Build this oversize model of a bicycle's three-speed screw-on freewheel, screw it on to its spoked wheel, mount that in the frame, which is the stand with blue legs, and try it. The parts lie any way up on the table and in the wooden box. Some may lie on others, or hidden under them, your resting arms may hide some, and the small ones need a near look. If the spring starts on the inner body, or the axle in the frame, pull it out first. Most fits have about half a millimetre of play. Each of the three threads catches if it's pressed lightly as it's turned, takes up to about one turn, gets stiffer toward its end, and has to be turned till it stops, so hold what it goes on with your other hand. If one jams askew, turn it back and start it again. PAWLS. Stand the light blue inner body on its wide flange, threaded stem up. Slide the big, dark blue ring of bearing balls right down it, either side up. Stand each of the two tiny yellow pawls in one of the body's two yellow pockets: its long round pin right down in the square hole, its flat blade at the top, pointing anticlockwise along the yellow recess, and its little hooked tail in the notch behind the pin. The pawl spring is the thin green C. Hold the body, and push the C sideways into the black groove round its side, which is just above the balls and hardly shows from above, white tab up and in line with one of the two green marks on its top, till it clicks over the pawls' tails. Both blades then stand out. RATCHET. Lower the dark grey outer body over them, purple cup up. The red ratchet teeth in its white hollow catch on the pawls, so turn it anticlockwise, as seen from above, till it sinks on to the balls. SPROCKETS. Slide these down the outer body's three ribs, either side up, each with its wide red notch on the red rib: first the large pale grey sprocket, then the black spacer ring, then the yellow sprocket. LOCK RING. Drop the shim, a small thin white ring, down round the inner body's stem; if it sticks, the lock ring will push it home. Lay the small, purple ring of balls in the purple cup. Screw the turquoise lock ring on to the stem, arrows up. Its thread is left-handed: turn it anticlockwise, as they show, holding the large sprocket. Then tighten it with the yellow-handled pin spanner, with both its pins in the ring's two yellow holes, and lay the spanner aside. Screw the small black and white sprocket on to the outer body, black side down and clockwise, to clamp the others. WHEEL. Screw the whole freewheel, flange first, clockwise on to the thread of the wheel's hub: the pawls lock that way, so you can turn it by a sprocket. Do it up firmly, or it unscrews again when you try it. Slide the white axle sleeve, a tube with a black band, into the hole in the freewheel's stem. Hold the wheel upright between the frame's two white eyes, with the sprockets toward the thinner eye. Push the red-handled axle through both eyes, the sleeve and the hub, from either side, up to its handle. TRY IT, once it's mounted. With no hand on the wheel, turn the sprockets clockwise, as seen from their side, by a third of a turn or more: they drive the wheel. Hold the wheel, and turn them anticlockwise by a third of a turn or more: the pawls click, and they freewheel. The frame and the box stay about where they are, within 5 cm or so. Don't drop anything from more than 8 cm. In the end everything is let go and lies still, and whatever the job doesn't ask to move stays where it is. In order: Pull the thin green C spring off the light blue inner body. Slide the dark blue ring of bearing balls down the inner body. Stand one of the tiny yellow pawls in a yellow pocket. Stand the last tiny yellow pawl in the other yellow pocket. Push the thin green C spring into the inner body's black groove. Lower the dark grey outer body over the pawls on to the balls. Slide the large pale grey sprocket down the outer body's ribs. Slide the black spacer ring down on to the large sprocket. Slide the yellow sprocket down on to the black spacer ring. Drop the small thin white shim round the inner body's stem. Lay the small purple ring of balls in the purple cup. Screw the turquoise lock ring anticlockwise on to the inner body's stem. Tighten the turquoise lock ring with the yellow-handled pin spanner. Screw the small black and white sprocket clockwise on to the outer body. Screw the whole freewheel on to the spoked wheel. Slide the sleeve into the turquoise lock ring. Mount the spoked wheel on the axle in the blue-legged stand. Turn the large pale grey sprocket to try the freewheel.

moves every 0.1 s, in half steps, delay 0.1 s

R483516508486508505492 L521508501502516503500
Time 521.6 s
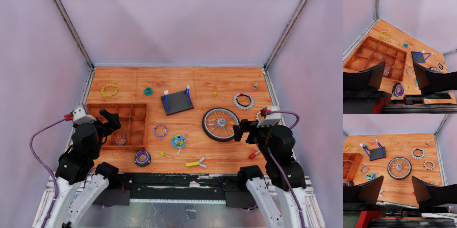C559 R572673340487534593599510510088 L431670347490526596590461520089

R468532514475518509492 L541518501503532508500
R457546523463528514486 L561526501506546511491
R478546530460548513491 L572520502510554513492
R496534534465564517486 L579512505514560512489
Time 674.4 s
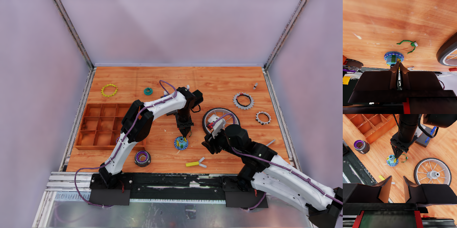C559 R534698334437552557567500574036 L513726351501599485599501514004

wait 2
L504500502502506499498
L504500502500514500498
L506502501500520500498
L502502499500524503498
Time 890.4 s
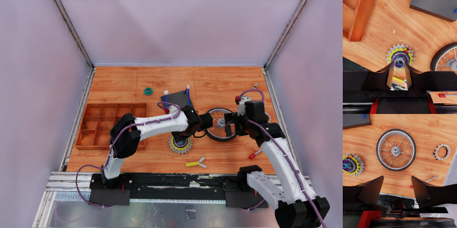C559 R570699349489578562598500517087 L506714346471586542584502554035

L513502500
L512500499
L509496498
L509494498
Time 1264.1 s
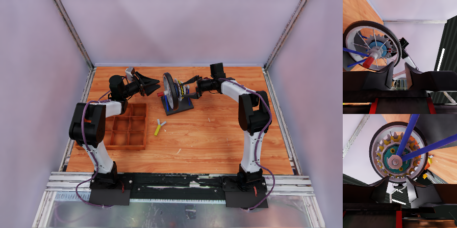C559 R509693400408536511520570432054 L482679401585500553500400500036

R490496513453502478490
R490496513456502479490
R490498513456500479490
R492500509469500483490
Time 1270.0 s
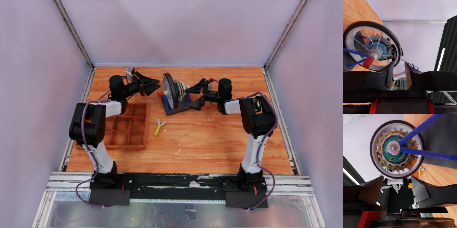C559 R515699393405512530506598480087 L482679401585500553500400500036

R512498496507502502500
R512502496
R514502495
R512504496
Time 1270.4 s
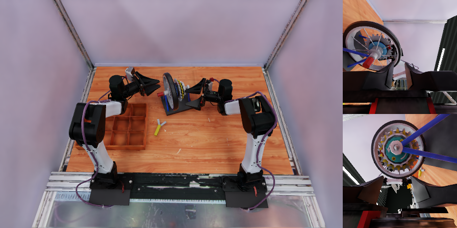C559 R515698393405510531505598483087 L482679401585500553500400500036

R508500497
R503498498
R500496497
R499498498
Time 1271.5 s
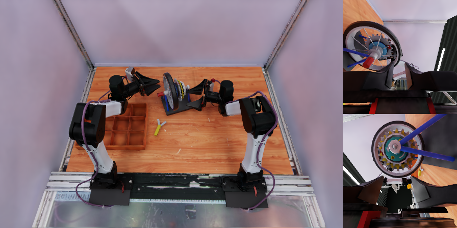C559 R516699392406509531504598483087 L482679401585500553500400500036

R467502520
R469498522
R475498519
R476500518
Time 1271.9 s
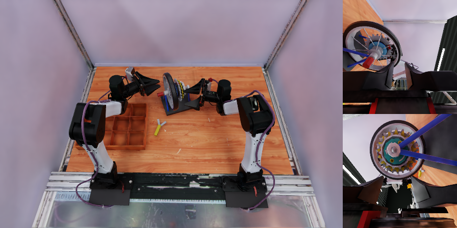C559 R514699393405509529504599483087 L482679401585500553500400500036

R474502522
R470504523
R470504523
R476504518
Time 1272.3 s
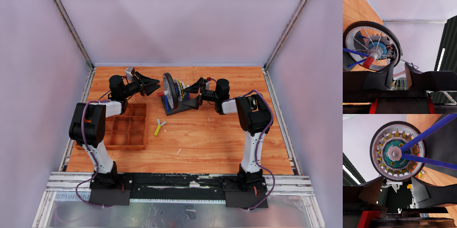C559 R512699395405509529504599484087 L482679401585500553500400500036

R482502516
R487502515502504499460
R487502515502504499460
R487502515502504499460
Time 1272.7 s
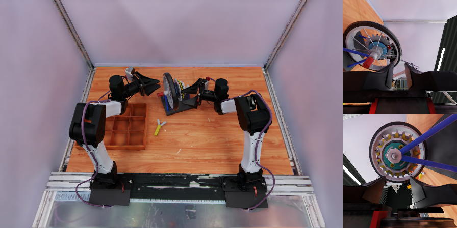C559 R511699395405509529504599484063 L482679401585500553500400500036

R489504511500504497460
R490504507500502497460
R492498509502504499462
R492498509502504499462
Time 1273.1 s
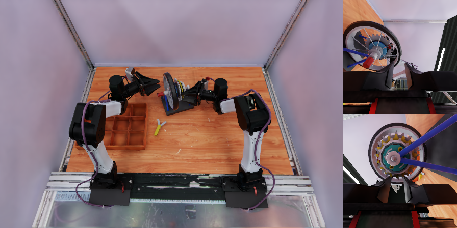C559 R510700396405509529504599483038 L482679401585500553500400500036

R492498509502504499462
R492498509
R492498509
R492498509
R492498509
R492498509
R492498509
R492498509
R492498509
R493494510486502495490
R493488513470502490490
R494484515456498486490
R492482516447500480490
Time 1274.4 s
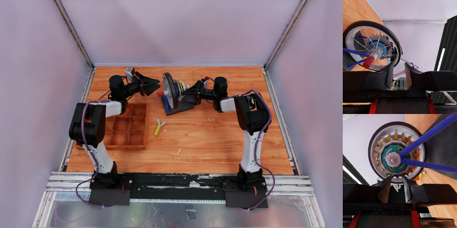C559 R510699396404511525506597478038 L482679401585500553500400500036

R492482516443504478490
R493482518443508475490
R492484519445510474490
R492486519445510471490
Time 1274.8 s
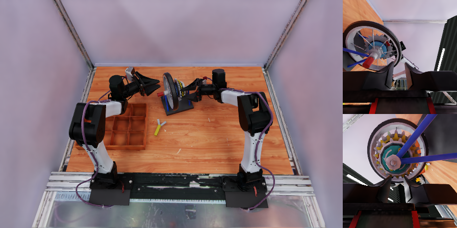C559 R510696397404524516513587452038 L482679401585500553500400500036

R492488519448510472490
R492490519449508473490
R492492519452506474490
R492494519453504475490
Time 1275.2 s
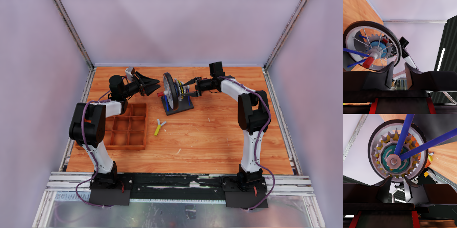C559 R509693399408538508521566428038 L482679401585500553500400500036

R492496519455502477490
R492498519459502479490
R494500515469502483490
R494502512471500485490
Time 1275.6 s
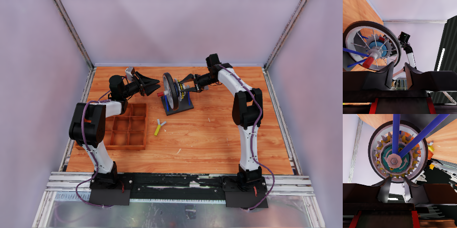C559 R508691402412547497526543413038 L482679401585500553500400500036

R494502515468500484490
R494504512472500486490
R496506508484500492490
R497508502
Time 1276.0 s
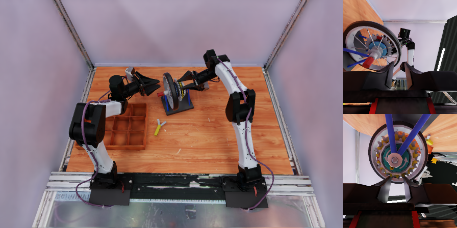C559 R508690404416553489528525408038 L482679401585500553500400500036

R497508502
R497508502
R497508502
R497508502
R497508502
R497508502
R498506501
R498502501
R500500500
R500498500
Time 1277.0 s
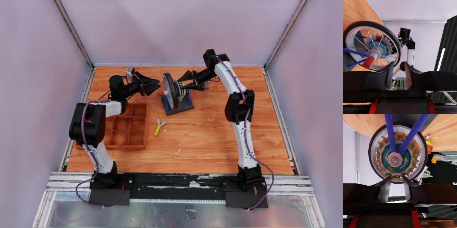C559 R508690404417554488529524407038 L482679401585500553500400500036

hold
R500496500
R500496500497500502507
R500496500
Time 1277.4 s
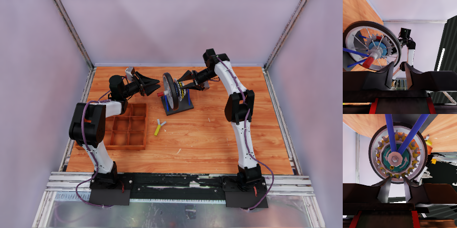C559 R508690404417555489529525408038 L482679401585500553500400500036

R502496499498500504514
R502494499
R503494498
R505492494494500502492
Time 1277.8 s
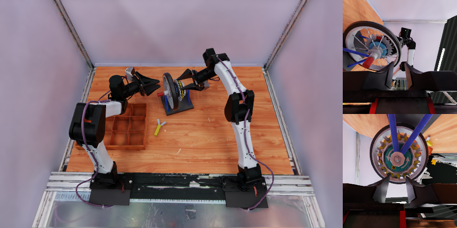C559 R507690405417555490529526408050 L482679401585500553500400500036

R508490494492500503500
R510486493494498502500
R518482494495498504525
R525482491495498504526
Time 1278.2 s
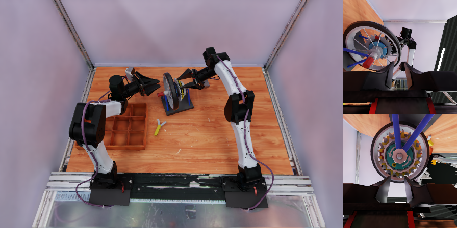C559 R507689406417555490529528408046 L482679401585500553500400500036

R531482488495500504538
R534476489496500505521
R538480484510500510514
R538482474523500513500
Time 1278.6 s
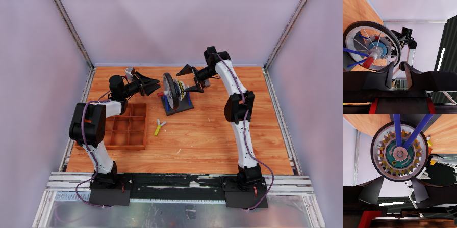C559 R509689405417555490530529409087 L482679401585500553500400500036

R533478467535500516500
R521450479555500523500
R517444489565500526500
R515458493564500527500
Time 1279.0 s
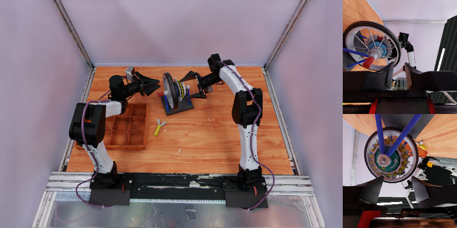C559 R513693399416554494529536411087 L482679401585500553500400500036

R514470495561498526500
R515474496561498526500
R514472495561498526500
R514466492562498525500
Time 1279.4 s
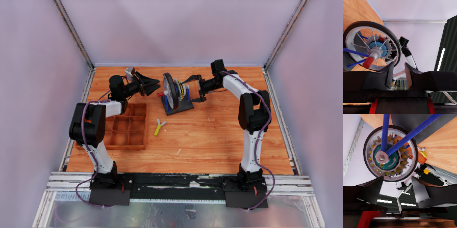C559 R513696396412548506526557422087 L482679401585500553500400500036

R513456497550498522500
R512456499546498520500
R513458500543498520500
R515468491539498518500
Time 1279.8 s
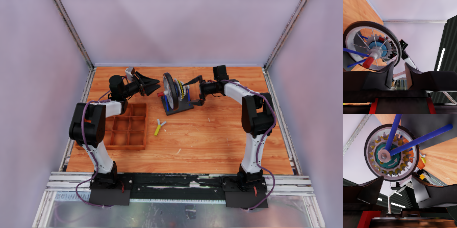C559 R514697395409540515522573436087 L482679401585500553500400500036

R515470491539498518500
R515468491540498520500
R514468489542498518500
R514462492534498514500
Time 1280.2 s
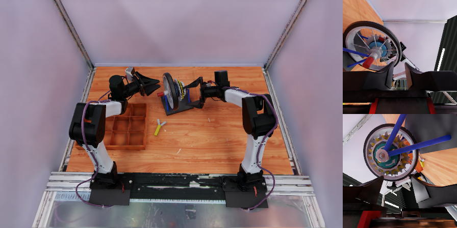C559 R514699394408533519518582446087 L482679401585500553500400500036

R512456496527498512500
R513452497520498510500
R514458495515498509500
R514464492509498508500
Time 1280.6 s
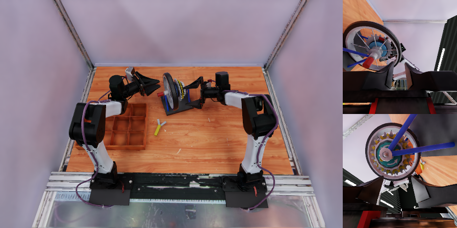C559 R514699395407528522515587454087 L482679401585500553500400500036

R514468489506498505500
R513472490506498505500
R508480494
R502494496
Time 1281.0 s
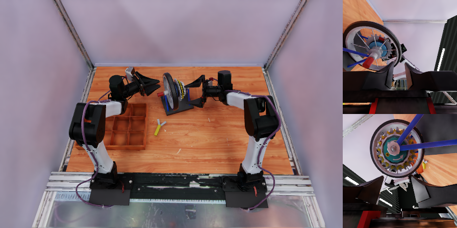C559 R516694394406525523513589457087 L482679401585500553500400500036

R499506498
R500510500
R500510500
R500510500
R498508501
R498508501
R500506503
R500506503
R500506503
R500506503
R500506503
R500506503
R498506501
R500506503
R498506501
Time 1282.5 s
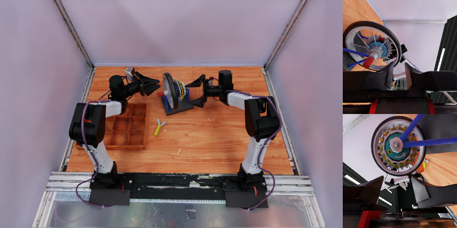C559 R516693393405524522513590458087 L482679401585500553500400500036

R501504502
hold
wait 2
R487502510491500495500
R478504517482500493500
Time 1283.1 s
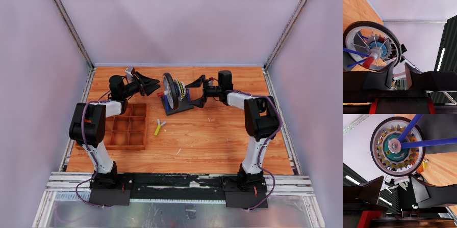C559 R516694393406524522513589457087 L482679401585500553500400500036

R477502520484502492500
R475506514488500494500
R472510506492500496500
R470510508
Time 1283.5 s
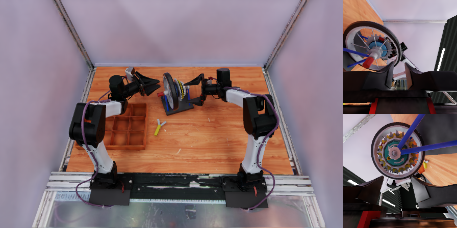C559 R514695396406528521515586451087 L482679401585500553500400500036

R476506508
R477498510
R479494511
R474494512
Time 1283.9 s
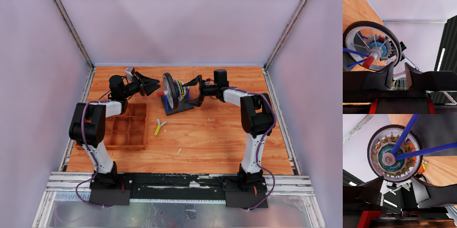C559 R512698397407530520516584448087 L482679401585500553500400500036

R473496511
R475494509506500501500
R482490509508500501500
R485486507508500501460
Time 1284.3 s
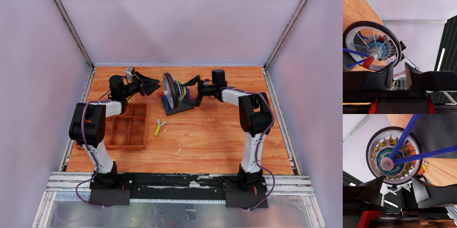C559 R511699398407531520516583446087 L482679401585500553500400500036

R485484507508498501460
R484484505508498501460
R486498498503498500460
R487498500503498500460
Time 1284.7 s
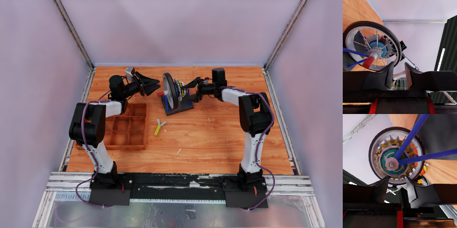C559 R510698399407529521515585449053 L482679401585500553500400500036

R487496500503498500460
R487498500
R489498499
R489498499
R489496499
R489498499
R489496499
R489498499
R487496500
R488490501489500496490
R488484504475500491490
R488480507464500490490
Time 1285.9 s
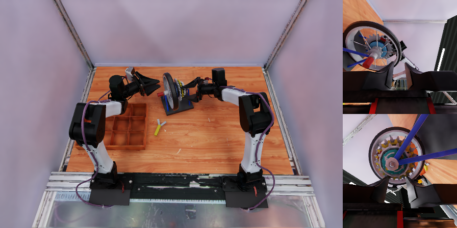C559 R510697399407531520516583446053 L482679401585500553500400500036

R488480507460498488490
R488480507459498486490
R486480508461498485490
R487482510461498485490
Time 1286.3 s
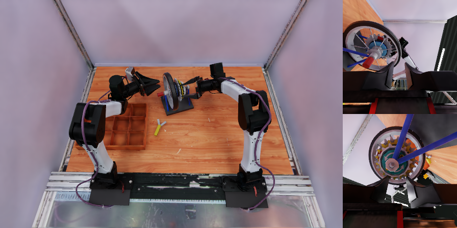C559 R510695400409540511520567429053 L482679401585500553500400500036

R486484511462500484490
R488486507477500490490
R490490503491500495490
R491492502
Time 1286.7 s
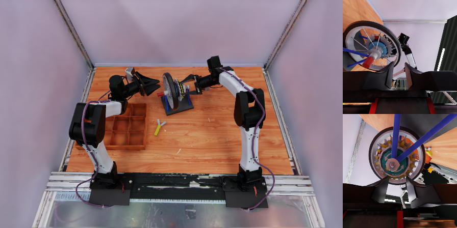C559 R509694402412548503525550417053 L482679401585500553500400500036

R491492502
R491492502
R490492500
R491494502
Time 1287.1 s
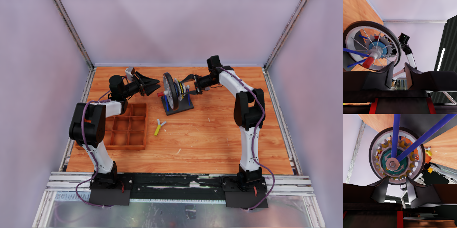C559 R509694402413549503525549417053 L482679401585500553500400500036

R491494502
R493494500
R496496501501498502490
R498498501500500500490
R500500500
R502498499
hold
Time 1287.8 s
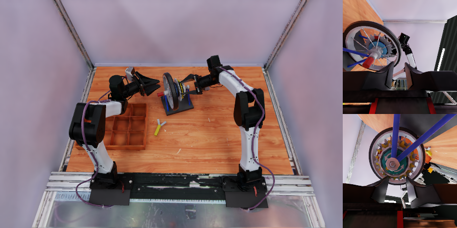C559 R509694402413549502525549416053 L482679401585500553500400500036

R502498499500500500506
hold
R502498499500500500514
R503496498
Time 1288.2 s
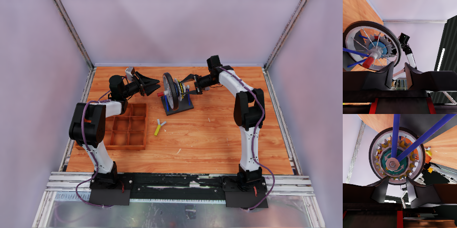C559 R509694402413549502525549416054 L482679401585500553500400500036

R506494498
R508492497498500501492
R510490497
R515488496
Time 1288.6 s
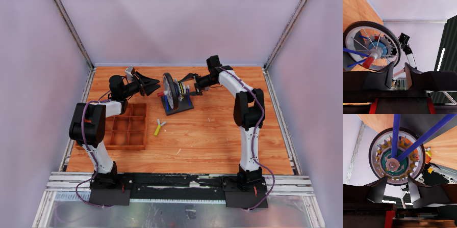C559 R509694402413549503525549417061 L482679401585500553500400500036

R520480493500500500517
R525472491501498502518
R530464490502498503526
R535454490502498503513
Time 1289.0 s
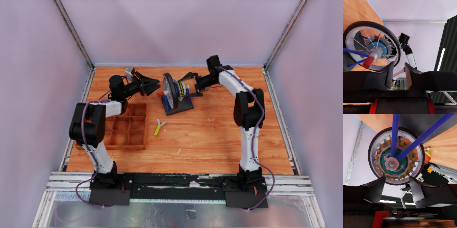C559 R509694401413550502526549417076 L482679401585500553500400500036

R537460486513500507509
R538464481525500513500
R537470476535502516500
R535466480546502520500
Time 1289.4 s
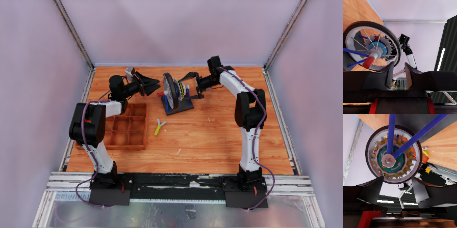C559 R511694399413550502527551419087 L482679401585500553500400500036

R530462490553500523500
R525464493555500523500
R525468496555498523500
R525472496555498523500
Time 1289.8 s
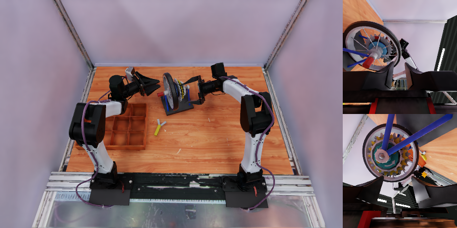C559 R512696395411544511524566429087 L482679401585500553500400500036

R525470496557498525500
R526470495557498525500
R525470496557498525500
R523468497557498525500
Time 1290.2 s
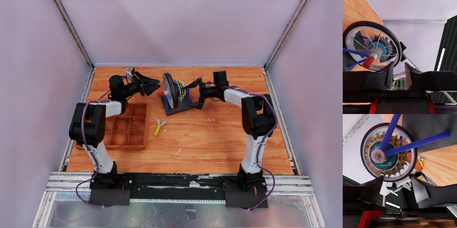C559 R513700393408535518519580444087 L482679401585500553500400500036

R522462499546500520500
R522462499543500517500
R523466500541502517500
R525472496538502514500
